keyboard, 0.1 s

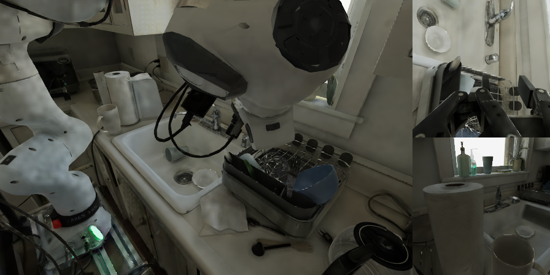R 83 223 447, 0 62 79, 52 -67 53, 36. Camera 577, 0 54 84, 100 1 0

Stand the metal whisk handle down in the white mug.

> d5 f3 w5 k3 q3 l1
